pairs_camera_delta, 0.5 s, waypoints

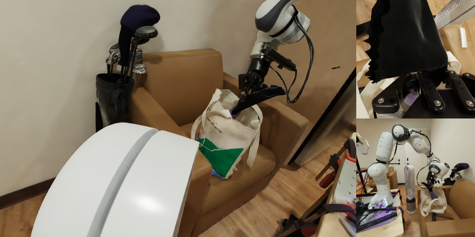R 269 -69 705, -32 95 4, -88 -28 -39, 31. Camera 486, 9 -80 -59

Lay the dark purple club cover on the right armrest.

position x=+113 y=-104 z=-39 rotation rx=+20.7 ry=-9.5 rz=+2.4 grip=-16
